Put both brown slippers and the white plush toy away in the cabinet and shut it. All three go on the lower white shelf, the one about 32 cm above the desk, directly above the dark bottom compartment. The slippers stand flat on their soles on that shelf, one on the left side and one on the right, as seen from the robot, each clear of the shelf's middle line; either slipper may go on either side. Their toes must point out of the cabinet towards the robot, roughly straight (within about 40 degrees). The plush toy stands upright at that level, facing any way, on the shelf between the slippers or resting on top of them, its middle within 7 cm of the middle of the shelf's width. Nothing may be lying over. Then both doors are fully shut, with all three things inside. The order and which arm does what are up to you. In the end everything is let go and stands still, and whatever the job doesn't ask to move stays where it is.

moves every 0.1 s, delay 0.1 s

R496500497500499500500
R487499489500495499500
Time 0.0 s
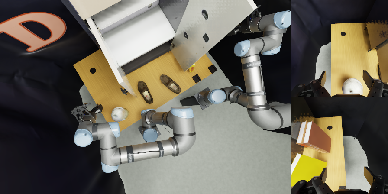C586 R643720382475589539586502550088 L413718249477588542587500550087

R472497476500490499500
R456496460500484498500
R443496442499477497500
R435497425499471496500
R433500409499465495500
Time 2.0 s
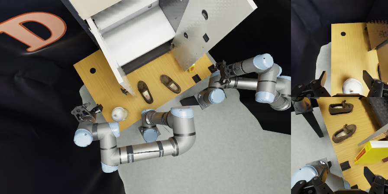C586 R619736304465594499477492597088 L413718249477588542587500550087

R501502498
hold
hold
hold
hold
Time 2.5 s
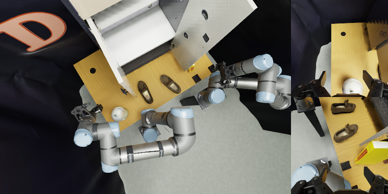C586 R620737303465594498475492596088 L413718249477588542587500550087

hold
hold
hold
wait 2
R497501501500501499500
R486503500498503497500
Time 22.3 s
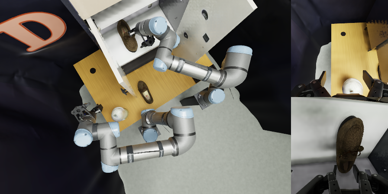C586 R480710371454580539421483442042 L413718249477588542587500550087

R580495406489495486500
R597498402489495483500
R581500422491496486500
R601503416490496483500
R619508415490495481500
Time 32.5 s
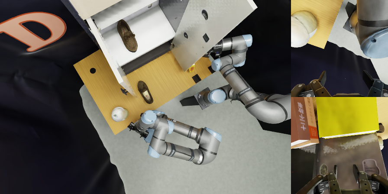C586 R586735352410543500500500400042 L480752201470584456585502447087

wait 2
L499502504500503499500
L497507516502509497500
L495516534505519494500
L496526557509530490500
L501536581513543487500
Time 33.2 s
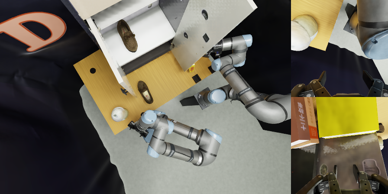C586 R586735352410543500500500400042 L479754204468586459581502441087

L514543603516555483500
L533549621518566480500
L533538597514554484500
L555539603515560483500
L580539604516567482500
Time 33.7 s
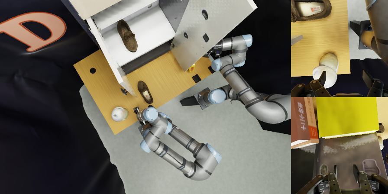C586 R586735352410543500500500400042 L483766233470595490539503408087

L570531582513554485500
L596532582515563483500
L622530574516570481500
L603523555513557485500
L626521545515563483500
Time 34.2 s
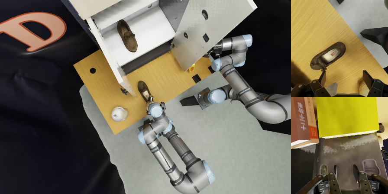C586 R586735352410543500500500400042 L508776260491598519478517404087

L641518528516567482500
L616513517513553485500
L628511502514557484500
L631508485515558483500
L603505483512545486500
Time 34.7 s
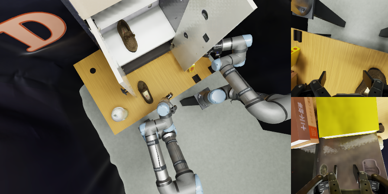C586 R586735352410543500500500400042 L545782269523593530431537438087

L604503472512546485500
L595501465511542486500
L585499462510539487500
L568499466508531489500
L545499475505521493500
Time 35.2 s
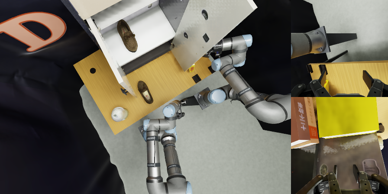C586 R586735352410543500500500400042 L576782261550584523418554481087

L527499484503512496500
L514499491502506498500
L507500496501503499500
L504500498
L502500499
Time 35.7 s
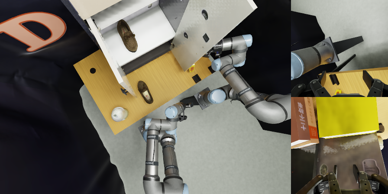C586 R586735352410543500500500400042 L584782256556580519419558494087

hold
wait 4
L499500503
L498500510500499502500
L497499522501498505500
L496498537502497509500
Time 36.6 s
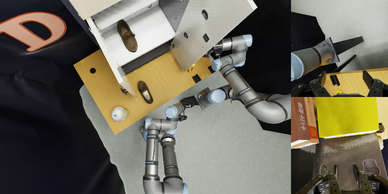C586 R586735352410543500500500400042 L585782256556581519419558494087

L496499553504496513500
L498502569505494516500
L503506584507493517500
L509511597509491518500
L517518606512489518500
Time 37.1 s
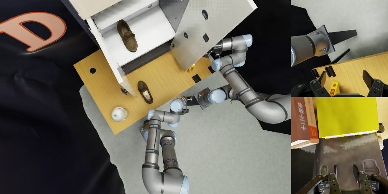C586 R586735352410543500500500400042 L584783273544586524412547493087

L526525610514488518500
L535532610516487516500
L542538606517486514500
L548543597518486512500
L550546585518486510500
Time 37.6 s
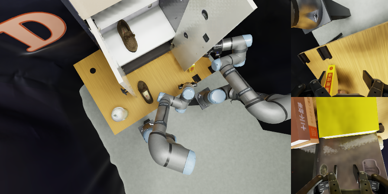C586 R586735352410543500500500400042 L591790305524588540406532487087

L550547571517487507500
L546545556516489505500
L539539542513491503500
L529529529510493502500
L518519518506495501500
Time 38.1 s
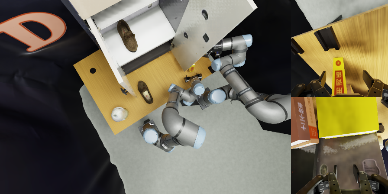C586 R586735352410543500500500400042 L605804326511581557406527480087

L511511510504497501500
L505505505
L503502503
L501500502
hold
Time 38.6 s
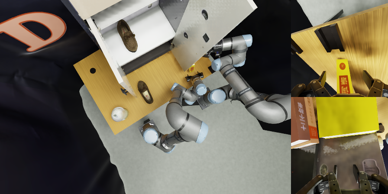C586 R586735352410543500500500400042 L609808329509579561406527478087

hold
hold
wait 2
L499500506504499501470
L498499512508498502470
L498500512508498502470
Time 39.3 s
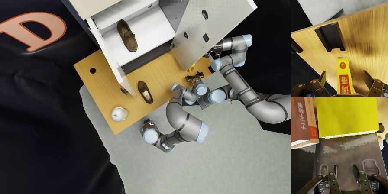C586 R586735352410543500500500400042 L609807330508578562406527478087

L498501515509498502490
L498503516509498502480
L498504518509497502495
L498504516507498502500
L499506515506498501500
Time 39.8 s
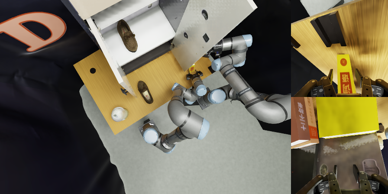C586 R586735352410543500500500400042 L608808334505572569406527478057

L499507513504499501500
L499508512503499501500
L499508511
L499508511
L499507510502500500500
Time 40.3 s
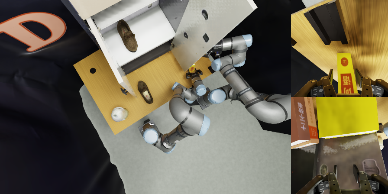C586 R586735352410543500500500400042 L608810338503569572406527478057

L499506508
L499504506501500500460
L499503504501500500460
L500502502500500500460
hold
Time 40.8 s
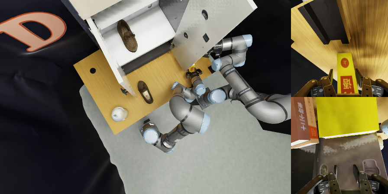C586 R586735352410543500500500400042 L608811341503568573406528478052

L500500501500500501460
L499500500500500501461
L499500500500500501461
L499500500500500500461
hold
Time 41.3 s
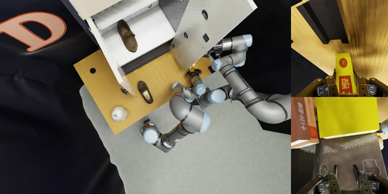C586 R586735352410543500500500400042 L608811341503568573406527478039

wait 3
L500500500499500503490
L499499500499500505490
L497499499498501508490
L496500498498501509490
L496500498498501508490
L495500498498501508490
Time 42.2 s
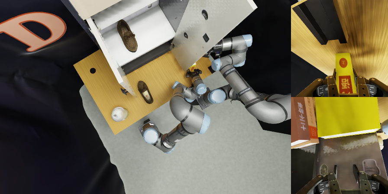C586 R586735352410543500500500400042 L607811341500569573405523478039

L495500499498501507490
L495500499498502507490
L496500499499501505490
L496500499499501505490
L496500499499501505490
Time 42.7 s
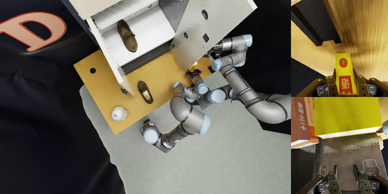C586 R586735352410543500500500400042 L606811340496570571403515479039

L496500499499501505490
L496500499499501505490
L497500499499501504490
L497500499499501504490
L497500499499501505490
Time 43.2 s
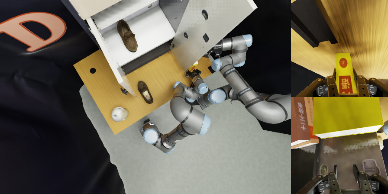C586 R586735352410543500500500400042 L605812340493570571403511480039

L497500499499501505490
L496500499499501505490
L497500499499501505490
L497501499499501506490
L498502499499501507490
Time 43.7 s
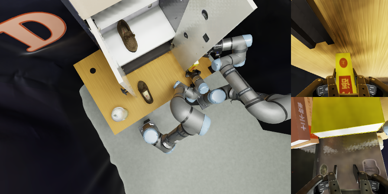C586 R586735352410543500500500400042 L604812340491571570402506481039

L498502499499501506490
L499502500499500505490
L500501500499500503490
hold
hold
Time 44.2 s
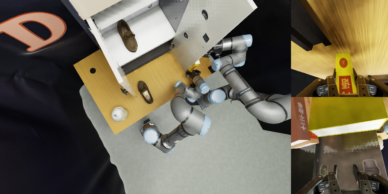C586 R586735352410543500500500400042 L603812340488571570402501482039

hold
hold
hold
hold
hold
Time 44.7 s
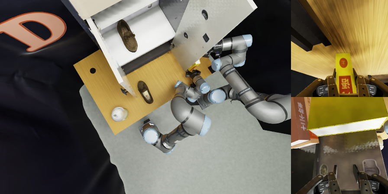C586 R586735352410543500500500400042 L603812340487571569402500481039

L500501500500500500519
L500501500500500500519
L500501500500500500519
L500500500500500500519
L500500500500500500518
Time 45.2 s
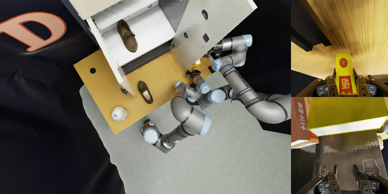C586 R586735352410543500500500400042 L603812340487571569402500481047

hold
hold
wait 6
L502492491499500500500
L504485481497500499500
L504486478495500499500
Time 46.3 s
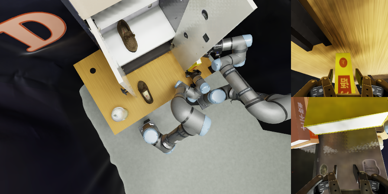C586 R586735352410543500500500400042 L603812339487571569402500481058

L503488479494500499500
L503492483494500499500
L502496486494500499500
L502497489494500499500
L501499490495500499500
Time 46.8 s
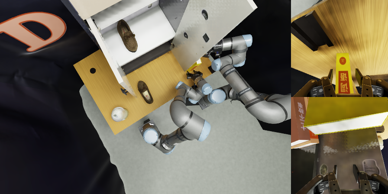C586 R586735352410543500500500400042 L604808334488575565402500481058

L501499491495500499500
L501499492496500499500
L501500493496500499500
L500500495497500500500
L500501495497500500500
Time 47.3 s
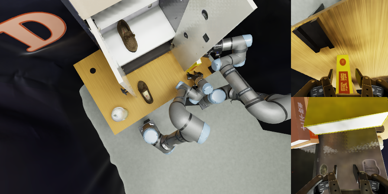C586 R586735352410543500500500400042 L605807331489578562402500482058

L500501496497500500500
L500501496496500499500
L500501496496500499500
L500501496496500499500
L500501496496500499500
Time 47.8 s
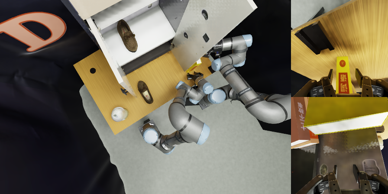C586 R586735352410543500500500400042 L605807330489580559402500482058

L501501496496500499500
L501501496496500499500
L501501496496500499500
L500501496496500499500
L500501496496500500500
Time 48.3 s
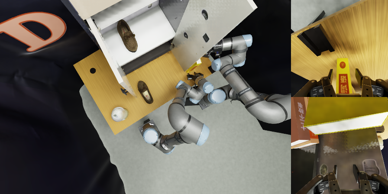C586 R586735352410543500500500400042 L605807329490582556402500482058

L500501497497499500500
hold
hold
hold
hold
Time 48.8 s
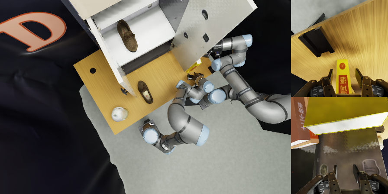C586 R586735352410543500500500400042 L605808328490584554402500482058

hold
hold
L496499498500499499500
L485495493500494498500
L468490484501486496500
L448486473501477495500
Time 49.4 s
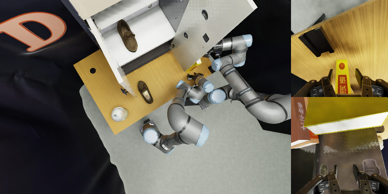C586 R586735352410543500500500400042 L604807327489584553402500480058

L430482461502468493500
L415480449503461492500
L405480439505456491500
L399482432507453491500
L399485427508452491500
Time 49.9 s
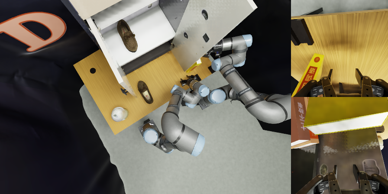C586 R586735352410543500500500400042 L584802315478584550414508449058

L404489427509454492500
L414493431509458493500
L429497440508465494500
L447499454506474496500
L466500469504483498500
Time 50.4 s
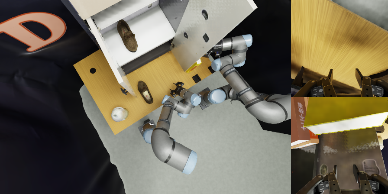C586 R586735352410543500500500400042 L558798297465582544444519419058

L480501482503490499500
L489501490501495500500
L494501495
L497501498
L498501499
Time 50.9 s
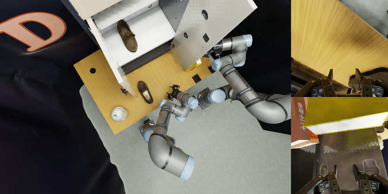C586 R586735352410543500500500400042 L550798289460582542457523413058

hold
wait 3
L499500500500499499500
L496500501501496497500
L491501501501491495500
L484502501501484492500
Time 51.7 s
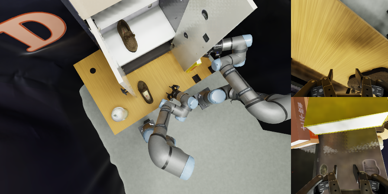C586 R586735352410543500500500400042 L549798289460582541458523412058

L478504501501476489500
L471504500502469485500
L466504499502462483500
L462504498503456481500
L459504495503450480500
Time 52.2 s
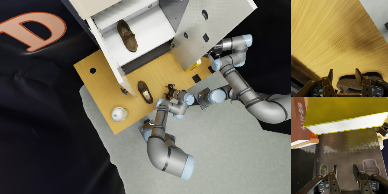C586 R586735352410543500500500400042 L542799289461586532485528405058

L457503493504445479500
L456502490504441478500
L456500488504437478500
L457499486504435479500
L459497484503433480500
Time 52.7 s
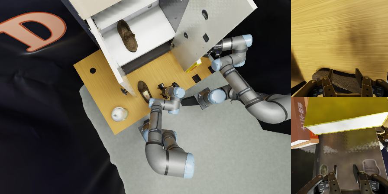C586 R586735352410543500500500400042 L529801287468594514545528415058

L462496483503432481500
L466494482502433482500
L469493482501434483500
L473492483500437485500
L477491484500441486500
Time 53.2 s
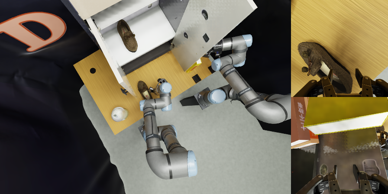C586 R586735352410543500500500400042 L517800281483599498593515467058

L481490486499445488500
L484490488499451490500
L487491490499458491500
L490492492499467493500
L493494494499476495500
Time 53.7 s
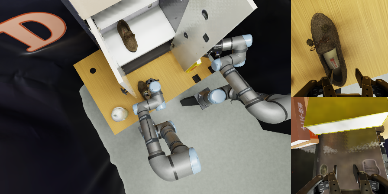C586 R586735352410543500500500400042 L512797277498600492598503521058

L496496497499485497500
L498497499500491498500
L499498500500495499500
hold
hold
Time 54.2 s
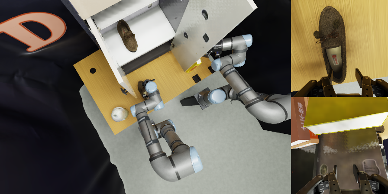C586 R586735352410543500500500400042 L510796276503600492593500537058

hold
hold
hold
hold
hold
L501506500500501500484
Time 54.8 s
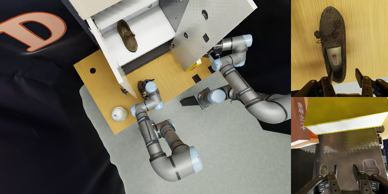C586 R586735352410543500500500400042 L510796276503600492593500538058

L501512500500501500484
L501518500500500500484
L502523500
L502525500500500500493
L502526500
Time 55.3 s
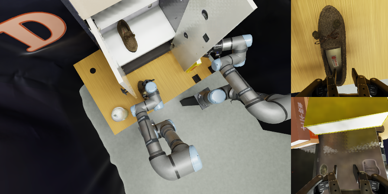C586 R586735352410543500500500400042 L510799276503600492593500538041

L502520500
L502520500
L502521500
L502523500
L502524500
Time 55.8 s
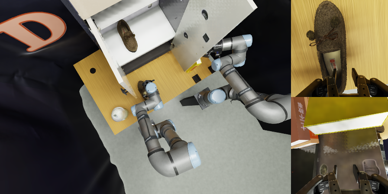C586 R586735352410543500500500400042 L511805277503600492593500538041

L502525500
L502522500
L502518499
L502515499
L501510498499499500460
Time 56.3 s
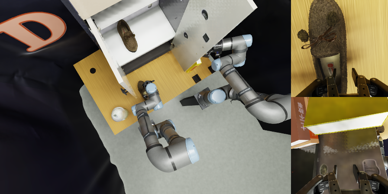C586 R586735352410543500500500400042 L511812277503600492593500538041

L501507499499499500460
L501504499499499500460
L501503499
L501502499500500500468
L500501499500500500483
